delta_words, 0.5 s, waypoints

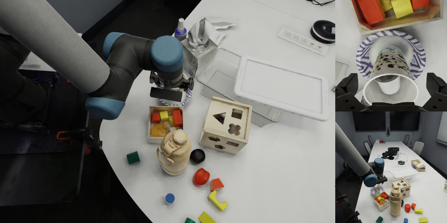R 14 650 429, 5 95 31, -98 -1 19, 85. Camera 791, 0 89 45, 100 0 0

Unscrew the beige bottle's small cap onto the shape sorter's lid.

R right 32 up 111 near 156 tipnear 12 ccw 12 tipright 2 open 1
